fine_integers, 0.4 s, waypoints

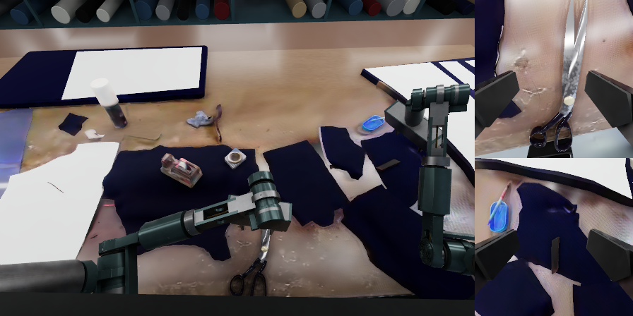R 625 -557 143, 29 -55 -79, -89 -46 -1, 80. L 356 -51 53, 7 -4 -100, -16 -99 3, 74. Base. Head 0 52. Camera 111 1 689, 62 1 -79, 2 -100 0
62516,-55746,14272,22949,-14001,8023,8000,35571,-5063,5348,30907,-2479,1195,7428,0,0,0,86,9063

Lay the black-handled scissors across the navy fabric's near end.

62555,-55827,15115,22951,-14018,8010,7912,33547,-5530,5079,30852,-2974,747,7440,-10,-2,-3,84,9062
